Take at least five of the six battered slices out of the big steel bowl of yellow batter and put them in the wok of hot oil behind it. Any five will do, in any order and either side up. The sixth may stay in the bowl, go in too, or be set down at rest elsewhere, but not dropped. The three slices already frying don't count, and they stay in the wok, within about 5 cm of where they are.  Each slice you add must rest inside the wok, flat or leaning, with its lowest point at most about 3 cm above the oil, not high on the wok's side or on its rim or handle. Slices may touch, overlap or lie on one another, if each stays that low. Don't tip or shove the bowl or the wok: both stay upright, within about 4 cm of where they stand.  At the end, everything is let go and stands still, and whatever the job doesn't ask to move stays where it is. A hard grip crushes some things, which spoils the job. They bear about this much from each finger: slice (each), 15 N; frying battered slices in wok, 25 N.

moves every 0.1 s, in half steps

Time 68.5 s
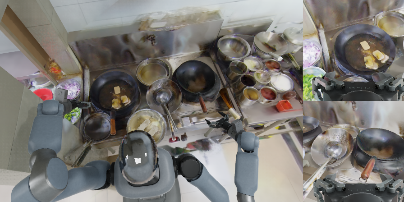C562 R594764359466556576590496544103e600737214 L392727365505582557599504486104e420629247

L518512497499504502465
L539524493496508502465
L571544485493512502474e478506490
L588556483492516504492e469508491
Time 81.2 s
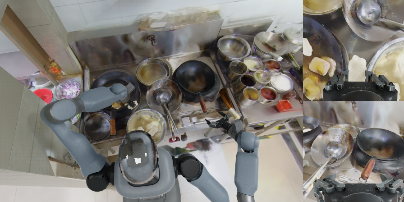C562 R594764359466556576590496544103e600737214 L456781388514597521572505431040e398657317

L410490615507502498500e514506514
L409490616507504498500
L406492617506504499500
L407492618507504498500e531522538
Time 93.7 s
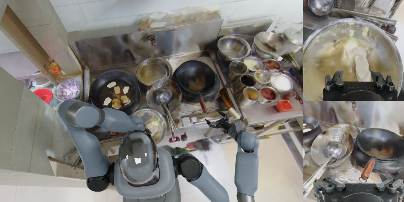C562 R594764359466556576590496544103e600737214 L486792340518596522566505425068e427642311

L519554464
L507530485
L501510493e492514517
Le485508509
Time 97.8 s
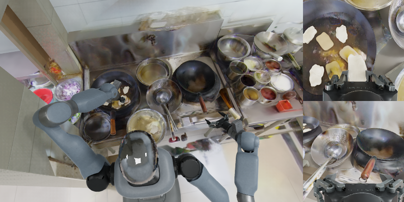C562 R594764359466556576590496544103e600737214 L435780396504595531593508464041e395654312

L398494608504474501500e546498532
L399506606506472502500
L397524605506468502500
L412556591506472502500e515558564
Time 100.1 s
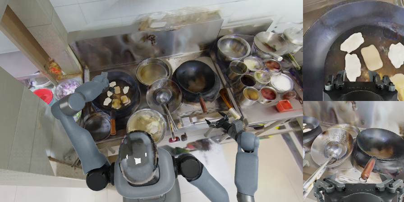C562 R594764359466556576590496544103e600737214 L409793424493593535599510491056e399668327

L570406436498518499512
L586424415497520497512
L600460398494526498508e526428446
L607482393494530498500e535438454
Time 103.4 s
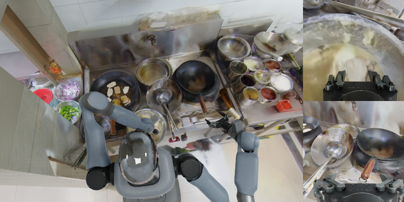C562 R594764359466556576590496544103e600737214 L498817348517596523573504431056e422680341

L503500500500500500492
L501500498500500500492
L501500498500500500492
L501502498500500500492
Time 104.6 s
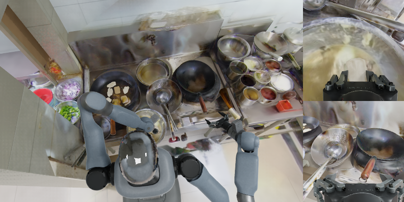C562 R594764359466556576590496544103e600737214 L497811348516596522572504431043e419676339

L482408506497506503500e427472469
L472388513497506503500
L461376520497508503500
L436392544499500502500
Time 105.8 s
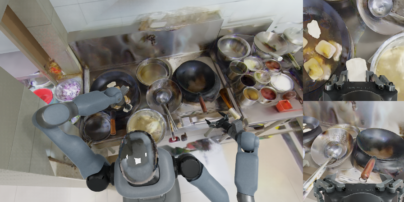C562 R594764359466556576590496544103e600737214 L446781381510597521583504444043e393654310

L387488592504482498500e501496496
L385488592504482498500e512496504
L385486595506482499500
L383490594504480501500
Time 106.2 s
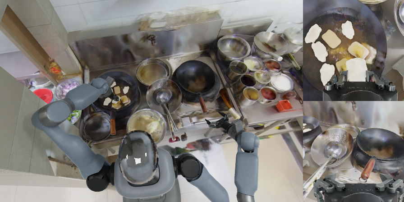C562 R594764359466556576590496544103e600737214 L426779397508597524588504453043e392655311

L384494589503480500500e522512530
L387510589504480501500e529520544
L387524589506478502500
L401554575503478500500
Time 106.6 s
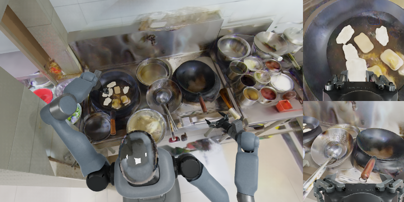C562 R594764359466556576590496544103e600737214 L402784415504596526594505468043e396662321

L416574566504482498500e520566565
L441574545504486498500e532554556
L455562530502488501500
L476544520500494500500
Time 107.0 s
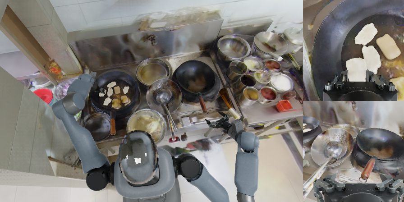C562 R594764359466556576590496544103e600737214 L391799423503596528597504477043e399673330

L486534511
L495524509e520514516
L499524504e523510516
L499514502502500501515
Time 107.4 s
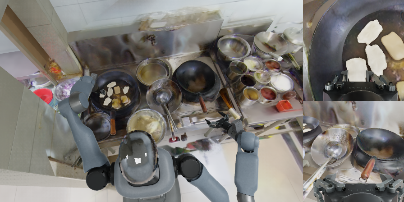C562 R594764359466556576590496544103e600737214 L390805424503596528597504477044e401677334

L497504500502498501515
L500498503500498500511
L502496501
L502496504
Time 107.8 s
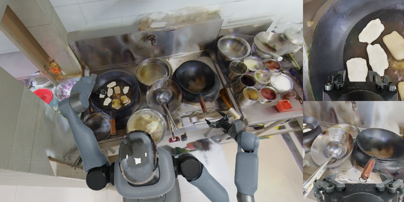C562 R594764359466556576590496544103e600737214 L390805424502596528597504478057e402677334

L503496503
L502498501
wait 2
L504476498500506500500
L505456497500510500500
L509424489500514500500
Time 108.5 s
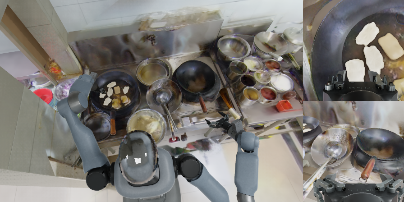C562 R594764359466556576590496544103e600737214 L391798423504596528596504473057e402673332

L516408477497520500500
L530394465497532500512e530424463
L542396454497540500512e535424456
L544412446497540500508
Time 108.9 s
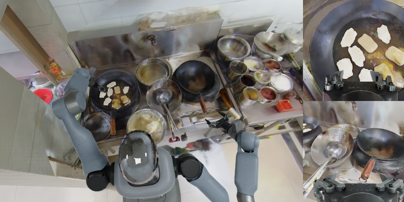C562 R594764359466556576590496544103e600737214 L398777416511596524586503450067e407659324

L546426442497538500500
L538450453497528500500
L528464466497520500500
L512486479497510500500
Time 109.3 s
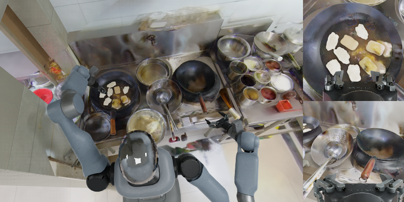C562 R594764359466556576590496544103e600737214 L405768408515597520576502435068e409651317

L502496494
L498502499
hold
L498504499
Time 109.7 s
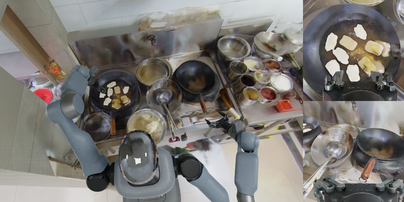C562 R594764359466556576590496544103e600737214 L406767408516597520575501434068e409651317

L498504499
hold
hold
hold
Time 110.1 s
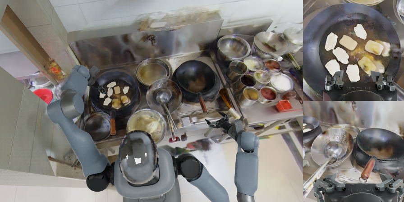C562 R594764359466556576590496544103e600737214 L405767407515597520575501434068e409651317

hold
hold
hold
hold
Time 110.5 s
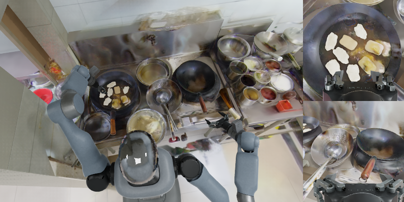C562 R594764359466556576590496544103e600737214 L405767407515597520575502434068e409651317

done
